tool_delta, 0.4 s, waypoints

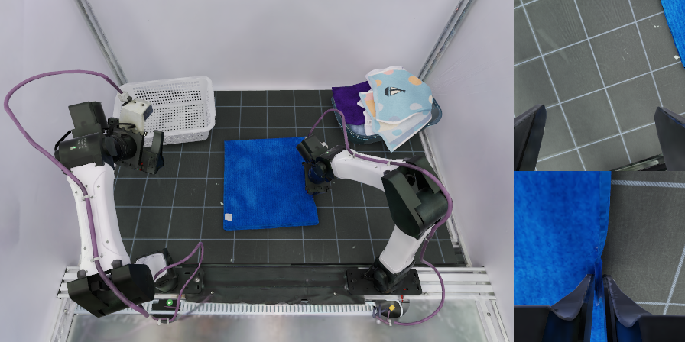R 171 917 458, -2 95 31, 100 1 3, 9. L -292 667 435, 22 73 64, 94 0 -33, 86. Camera 949, -1 86 50, 100 1 0

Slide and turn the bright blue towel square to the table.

R489507494497499502491 L500500500500500500501
